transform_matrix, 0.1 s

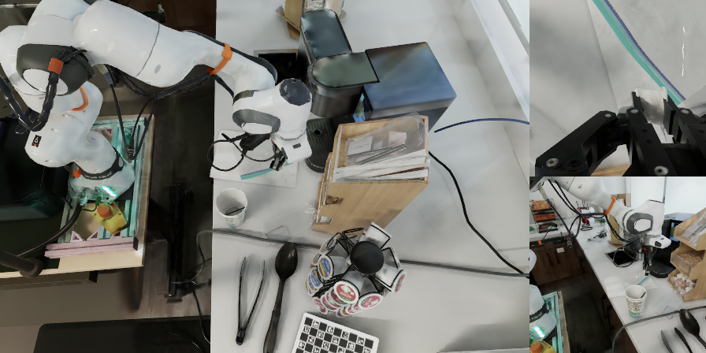R 564 -73 95, -4 5 -100, 46 89 2, 23. Camera 473 -572 1002, 4 45 -89, 100 -8 0
matrix: -0.885 0.465 -0.038 0.564 0.463 0.885 0.045 -0.073 0.055 0.022 -0.998 0.095; gripper: 0.023

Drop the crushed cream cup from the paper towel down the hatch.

matrix: -0.885 0.463 -0.038 0.562 0.462 0.886 0.045 -0.074 0.054 0.023 -0.998 0.094
